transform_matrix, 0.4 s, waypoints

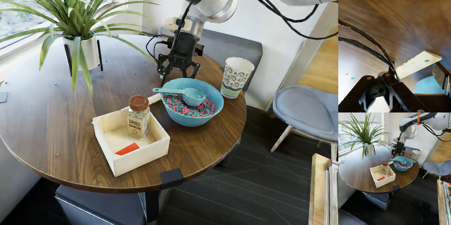R 671 -3 12, -14 63 -77, -97 -23 0, 59. Camera 422 517 419, 32 -67 -67, -85 -51 11
matrix: 0.178 -0.973 -0.145 0.671 -0.745 -0.230 0.626 -0.003 -0.643 -0.004 -0.766 0.012; gripper: 0.059

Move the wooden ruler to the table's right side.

matrix: -0.066 -0.997 0.046 0.723 -0.771 0.080 0.632 -0.028 -0.633 0.006 -0.774 0.006; gripper: 0.058
